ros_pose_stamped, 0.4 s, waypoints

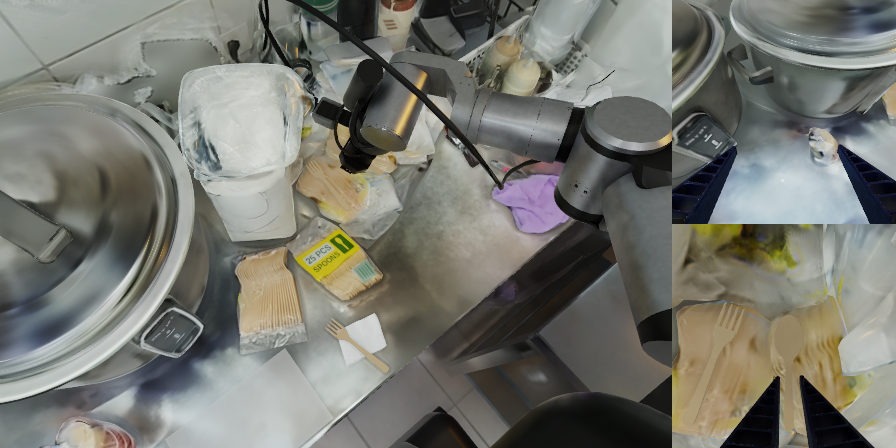R 542 -311 41, 38 0 -92, 40 -90 17, 22. L 348 418 261, 76 -31 -57, -38 -92 -1, 103. Camera 200 0 775, 31 -24 -92, -61 -80 0
right_pose: {position: {x: 0.5417, y: -0.3107, z: 0.0411}, orientation: {x: 0.957, y: 0.216, z: 0.189, w: 0.044}}
right_gripper: {position: 0.0219}
left_pose: {position: {x: 0.3475, y: 0.4179, z: 0.2613}, orientation: {x: 0.869, y: -0.176, z: 0.455, w: 0.085}}
left_gripper: {position: 0.1034}

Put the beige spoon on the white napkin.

right_pose: {position: {x: 0.5404, y: -0.3105, z: 0.0302}, orientation: {x: 0.957, y: 0.216, z: 0.187, w: 0.045}}
right_gripper: {position: 0.0226}
